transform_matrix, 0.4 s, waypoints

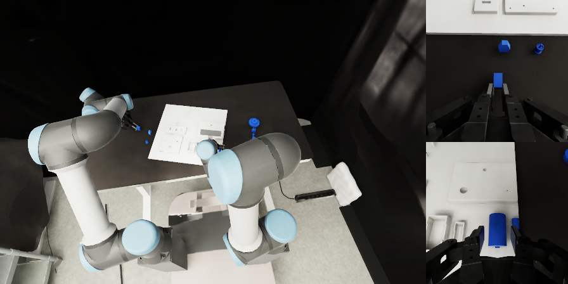R 439 -31 81, 56 -11 -82, -20 -98 0, 37. L 630 403 36, -12 -56 -82, -98 22 -1, 11. Camera -170 -14 1076, 53 -2 -85, -7 -100 -2
right matrix: 0.802 -0.200 0.562 0.439 -0.164 -0.980 -0.115 -0.031 0.574 0.000 -0.819 0.081; gripper: 0.037
left matrix: -0.181 -0.976 -0.119 0.630 -0.802 0.217 -0.557 0.403 0.570 -0.005 -0.822 0.036; gripper: 0.011

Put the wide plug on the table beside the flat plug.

right matrix: 0.803 -0.201 0.561 0.439 -0.164 -0.980 -0.117 -0.031 0.573 0.002 -0.820 0.081; gripper: 0.038
left matrix: -0.177 -0.976 -0.125 0.629 -0.802 0.217 -0.557 0.405 0.571 0.002 -0.821 0.029; gripper: 0.024
